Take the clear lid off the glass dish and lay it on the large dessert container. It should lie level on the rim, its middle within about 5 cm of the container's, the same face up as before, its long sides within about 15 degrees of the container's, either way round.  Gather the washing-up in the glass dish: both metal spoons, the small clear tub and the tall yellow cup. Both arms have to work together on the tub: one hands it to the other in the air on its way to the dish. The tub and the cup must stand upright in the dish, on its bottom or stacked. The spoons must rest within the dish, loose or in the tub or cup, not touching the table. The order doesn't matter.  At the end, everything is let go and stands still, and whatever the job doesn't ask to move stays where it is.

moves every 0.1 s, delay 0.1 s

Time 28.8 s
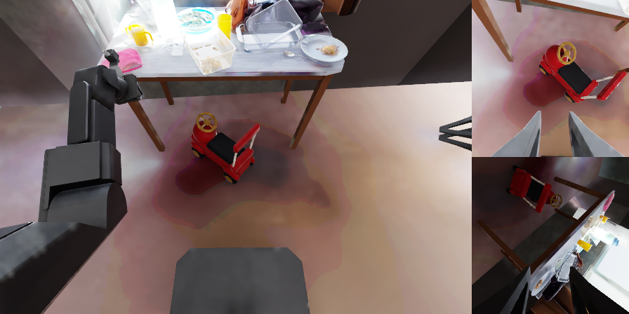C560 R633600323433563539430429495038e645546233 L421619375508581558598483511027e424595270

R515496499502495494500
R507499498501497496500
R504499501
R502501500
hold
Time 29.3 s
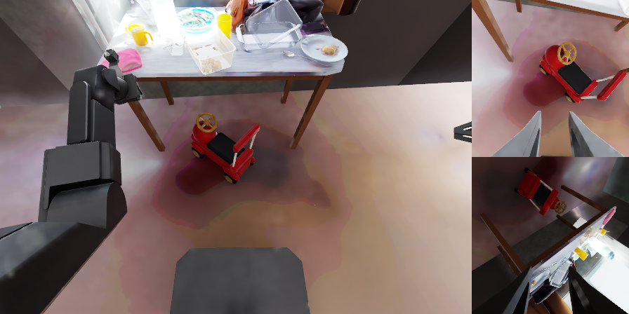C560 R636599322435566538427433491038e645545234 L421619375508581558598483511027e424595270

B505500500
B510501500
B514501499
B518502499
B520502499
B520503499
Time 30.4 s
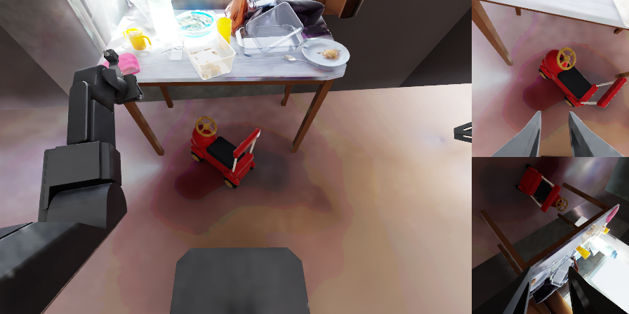C560 R636599322435566538426433491038e645545234 L420619375508581558598483511027e424595270

B520504499
B520503499
B520503498
B520503498
B520503498
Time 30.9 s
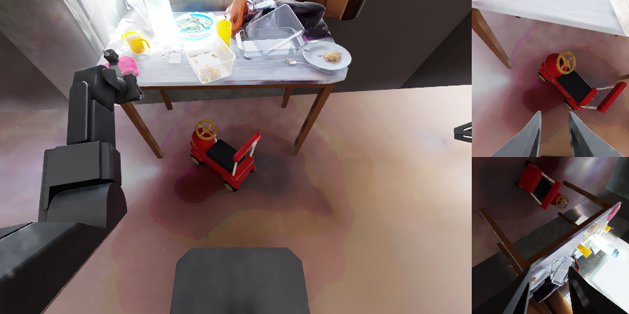C560 R636599322435566538426433491038e645545234 L420619375508581558598483511027e424595270

B520503498
B520503499
B520504499
B520504498
B520504498
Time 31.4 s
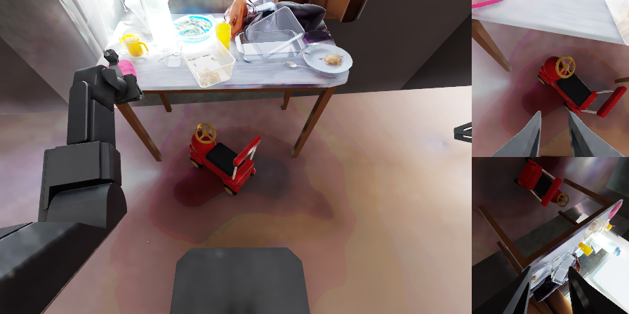C560 R636599322435566538426433491038e646545234 L420619375508581558598483511027e424595270

B520503498
B520503499
B520503499
B520503498
B520503498
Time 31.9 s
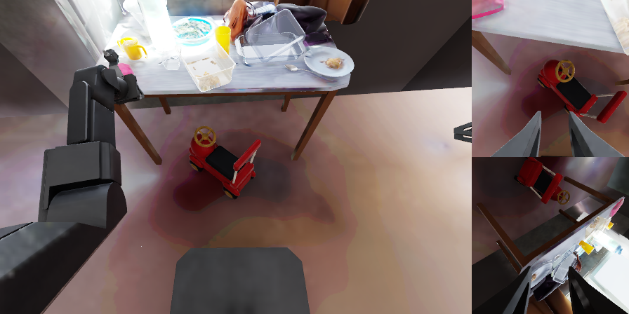C560 R636599322435566538426433491038e645545234 L420619375508581558598483511027e424595270

B520503498
B520504498
B520504499
B520504499
B520503499
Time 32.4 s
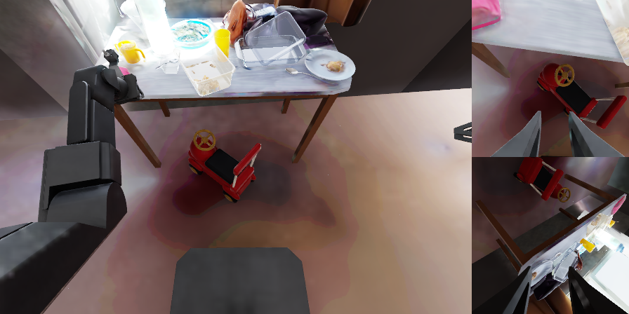C560 R636599322435566538426433491038e646545234 L420619375508581558598483511027e424595270

B520503498
B520503498
B520503498
B520503498
B520503499
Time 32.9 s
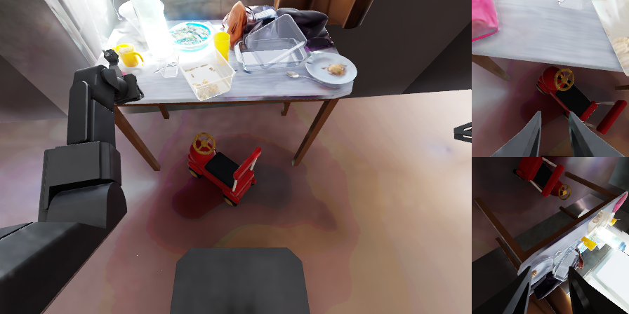C560 R636599322435566538426433491038e645545234 L420619375508581558598483511027e424595270

B520504499
B520504499
B520504498
B520503498
B520503498
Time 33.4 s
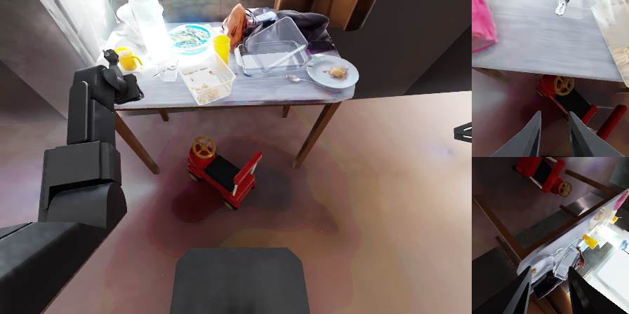C560 R636599322435566538426433491038e645545234 L420619375508581558598483511027e424595270

B520503498
B520503499
B520503499
B520504499
B520504498
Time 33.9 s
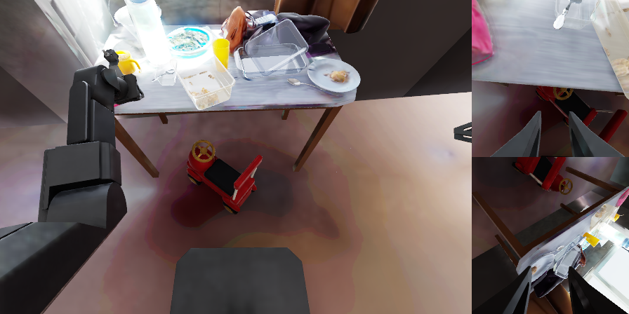C560 R636599322435566538426433491038e645545234 L420619375508581558598483511027e424595270

B520504498
B520503498
B520503498
B520503499
B520503499
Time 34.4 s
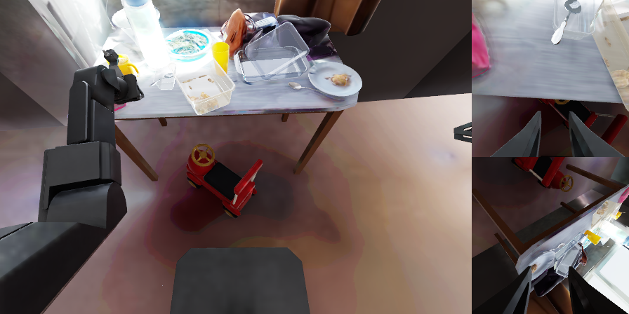C560 R636599322435566538426433491038e645545234 L420619375508581558598483511027e424595270

B520503499
B520503498
B520504498
B520504498
B520504499
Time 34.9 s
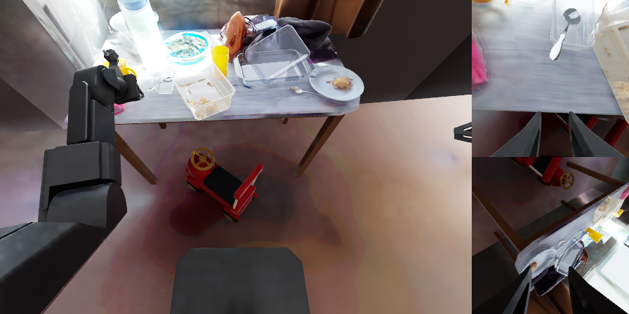C560 R636599322435566538426433491038e645545234 L420619375508581558598483511027e424595270

B520503499
B520503498
B520503498
B520503498
B520504498
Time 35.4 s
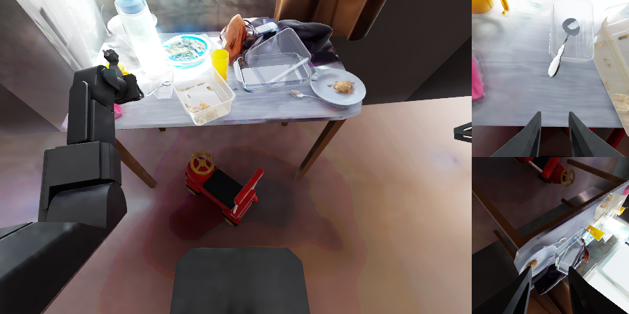C560 R636599322435566538426433491038e645545234 L420619375508581558598483511027e424595270

B520504499
B520504499
B520503499
B520503499
B520503498
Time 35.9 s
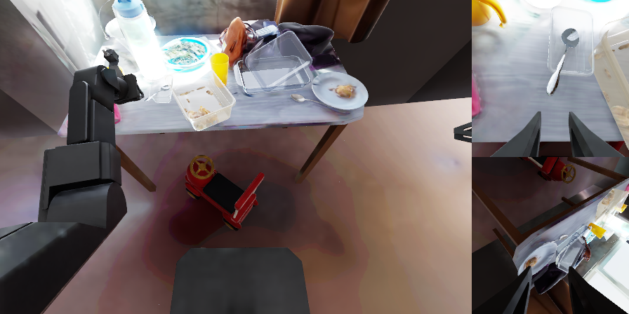C560 R636599322435566538426433491038e645545234 L420619375508581558598483511027e424595270

B520503498
B520503498
B520503498
B520504499
B520504499
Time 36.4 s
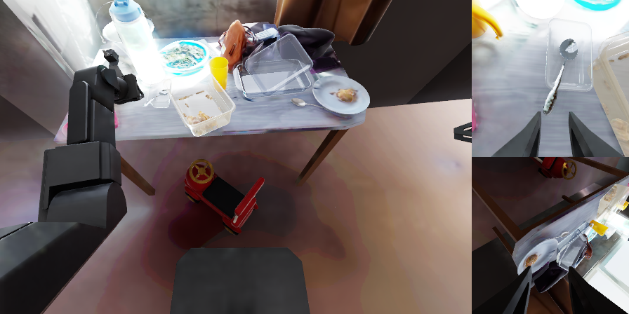C560 R636599322435566538426433491038e645545234 L420619375508581558598483511027e424595270

B520504499
B520503498
B520503498
B520503498
B520503498
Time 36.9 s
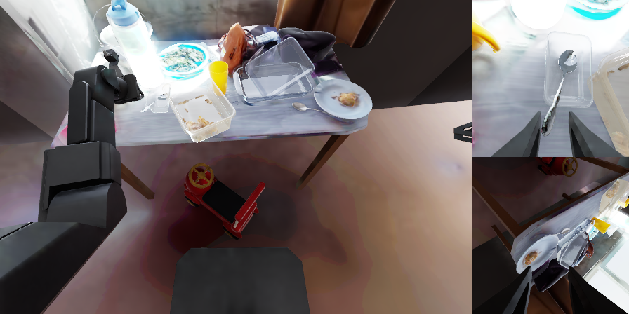C560 R636599322435566538426433491038e645545234 L420619375508581558598483511027e424595270

B520504499
B520504499
B515503499
B510502499
B506502499
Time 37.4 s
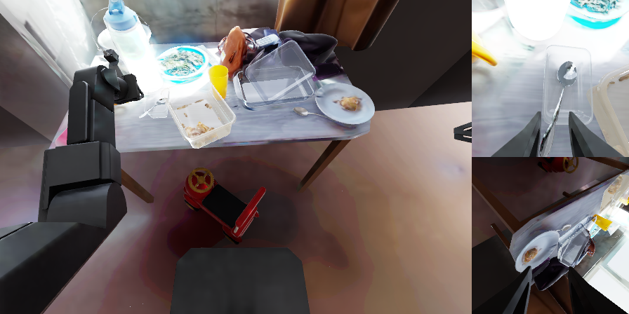C560 R636599322435566538426433491038e645545234 L420619375508581558598483511027e424595269

hold
hold
hold
hold
L499506503
L499511506
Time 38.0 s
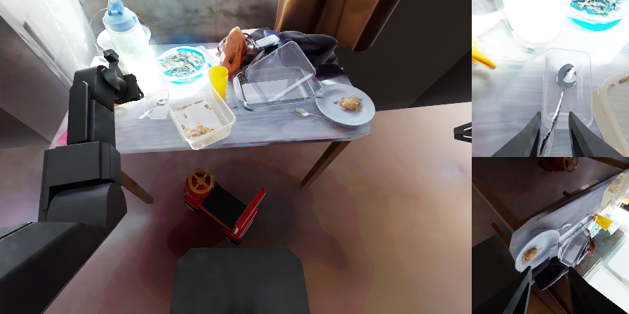C560 R636599322435566538426433491038e645545234 L420619376508580559598483510027e424595271

L499523509498501499500
L498529513498502500500
L497533513498502500500
L496535511497502500500
L495530507496502501500
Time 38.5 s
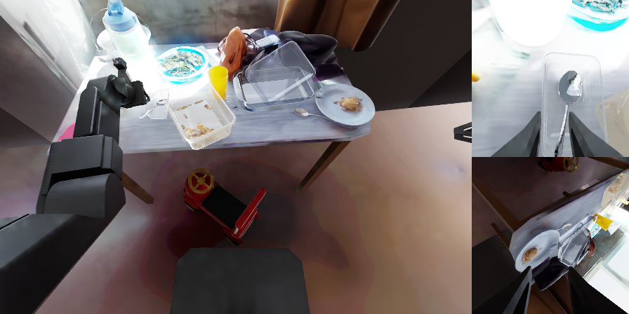C560 R636599322435566538426433491038e645545234 L421631382512579560598480507027e424592275

L495523505496501501500
L496512503
L496505500
L497501500499501502494
L497500500500501502494
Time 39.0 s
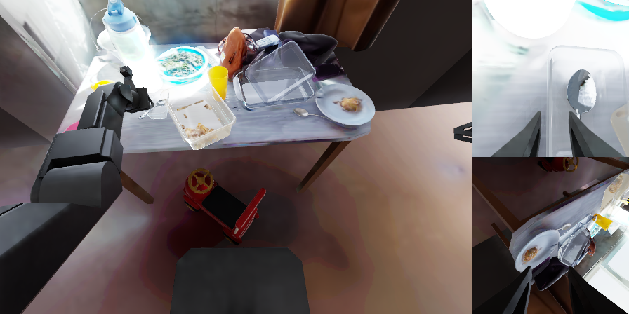C560 R636599322435566538426433491038e645545234 L420637383513581558598480507024e423588278

L496500500499500502488
L496499500499500502488
L498499501500501501491
L499499501500500501494
L499500499500500501495
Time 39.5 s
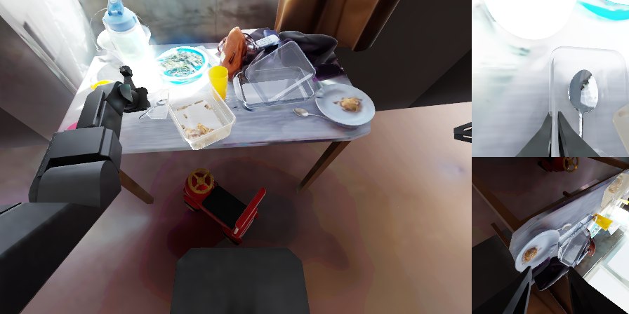C560 R636599322435566538426433491038e645545234 L419637384511581558598482506001e422588279

hold
hold
hold
L500500500500500500504
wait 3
L496494497
L491488495
L487468495
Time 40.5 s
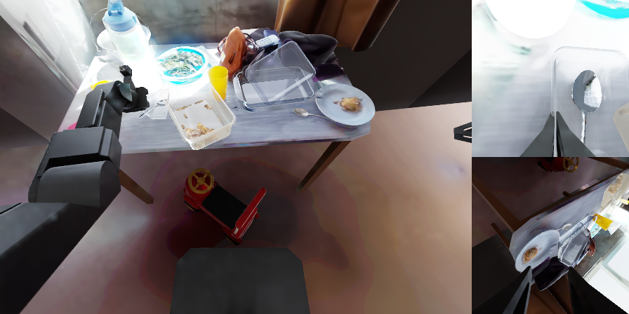C560 R636599322435566538426433491038e645545234 L419635382511582556598483506001e422588278

L486452495
L491432502504499499500
L496423505505499499500
L519432512506506499500
L539441519506513499500
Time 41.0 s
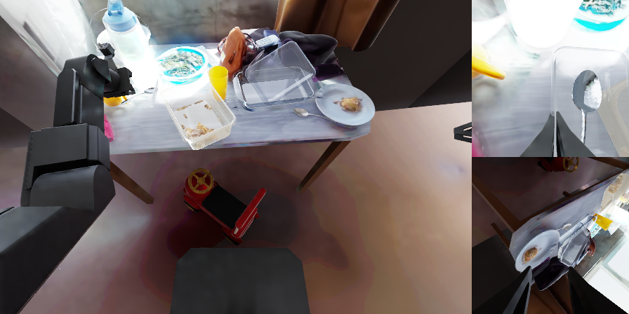C560 R636599322435566538426433491038e645545234 L417611380512583554598483504001e421587278

L559465521504518498500
L575484523503522497500
L574497518500521497500
L563500515498518498500
L543499511499512498500
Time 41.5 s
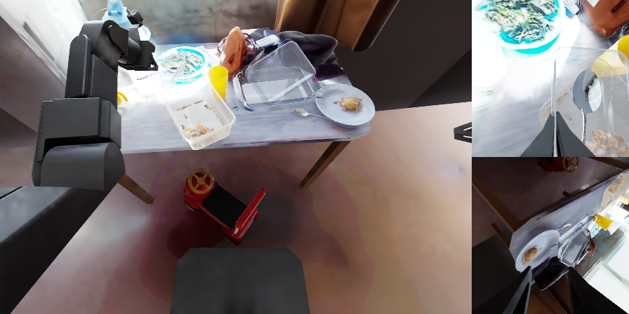C560 R636599322435566538426433491038e645545234 L444601389529581550594485471001e426581287

L531497508499507497500
L519499504499504497500
L514500502499502497500e501495504
L512498502
L506498502
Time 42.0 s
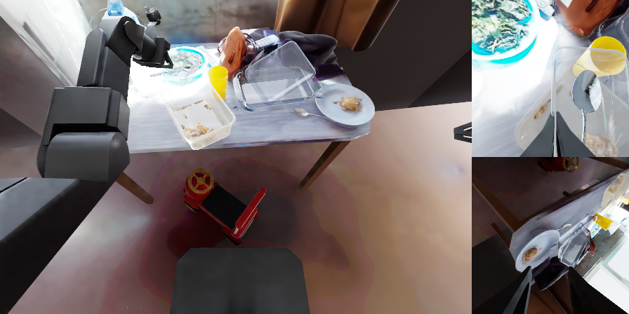C560 R636599322435566538426433491038e645545234 L452602390534581547592482464001e428578291

L502496503
L502496503
L502497502
L502499500
L502500500
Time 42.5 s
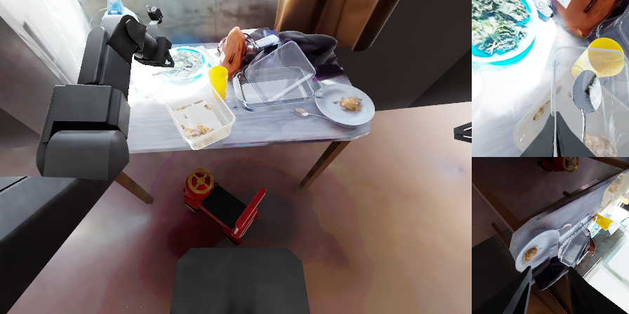C560 R636599322435566538426433491038e646545234 L451601391534581548592482464001e428578291

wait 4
B501496506
B501491512
B501486517
B502482519
B502481520
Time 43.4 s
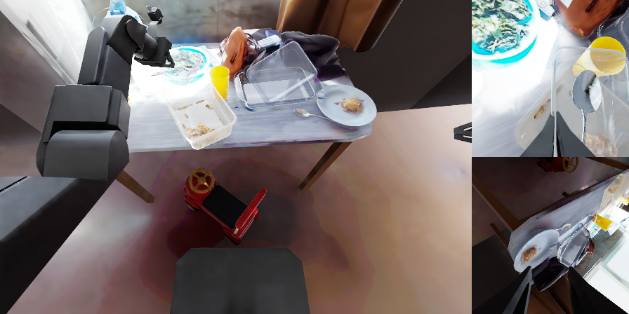C560 R636599322435566538426433491038e646545234 L452601391535581547592482464001e428578291

B502480520
B502480520
B502480520
B502480520
B502481520
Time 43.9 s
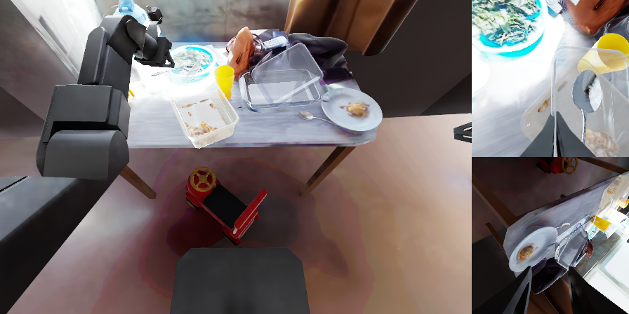C560 R636599322435566538426433491038e645545234 L452601391535581547592482464001e428578291

B502481519
B502481519
B502480520
B502480520
B502480520
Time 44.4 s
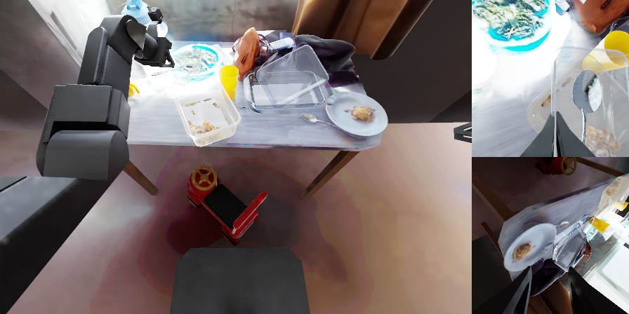C560 R636599322435566538426433491038e645545234 L452601391535581547592482464001e428578291

B502480520
B502480520
B503480520
B503480520
B503480520
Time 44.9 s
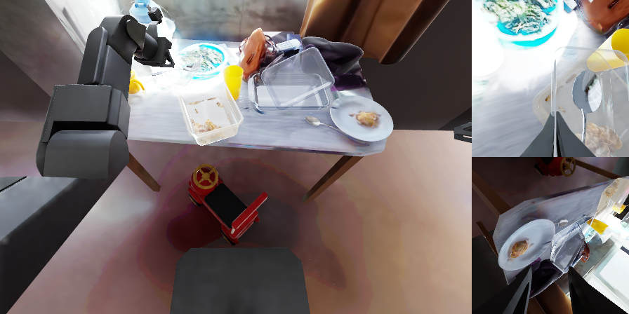C560 R636599322435566538426433491038e645545234 L452601391535581547592482464001e428578291

B502481520
B502481520
B502481520
B502480520
B502480520
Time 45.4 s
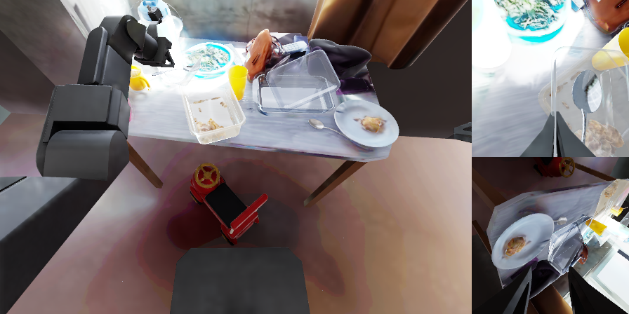C560 R636599322435566538426433491038e645545234 L452601391535581547592482464001e428578291

B502480520
B502480519
B502480519
B502480520
B502480520
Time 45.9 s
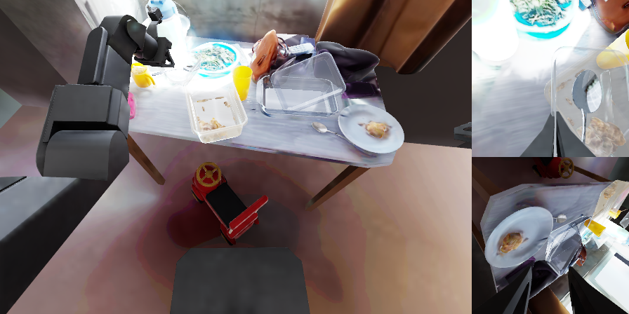C560 R636599322435566538426433491038e645545234 L452601391535581547592482464001e428578291

B502480520
B502480520
B502480520
B502480520
B502480520
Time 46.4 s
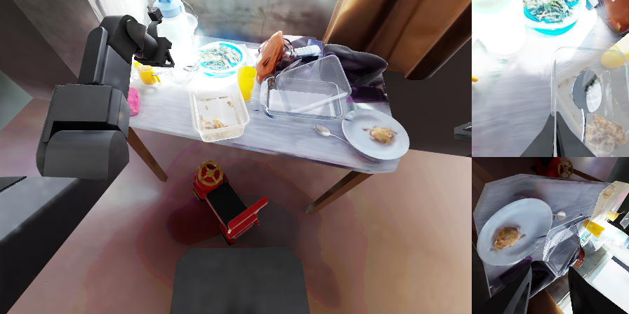C560 R636599322435566538426433491038e645545234 L452601391535581547592482464001e428578291

B502480520
B502480520
B502480519
B502480520
B502480520
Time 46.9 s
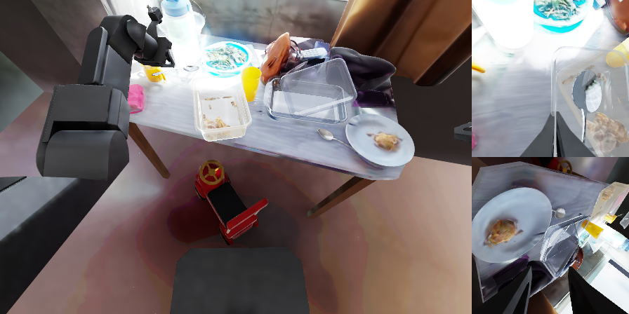C560 R636599322435566538426433491038e645545234 L452601391535581547592482464001e428578291

B502480520
B502480520
B502481520
B503481520
B503481520
